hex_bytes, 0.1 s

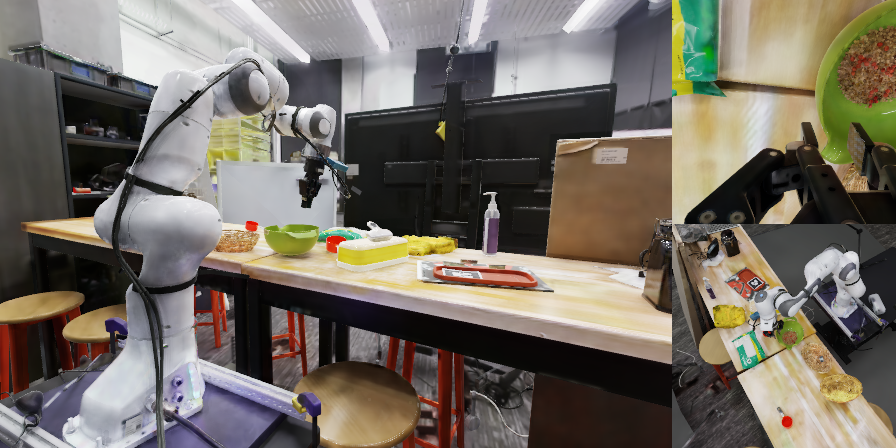R -107 84 1189, -20 98 0, -37 -8 -92, 30. Camera 239, 0 13 99, 100 -1 0

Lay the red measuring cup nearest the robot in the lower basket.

9447B27F88898127DDAA1
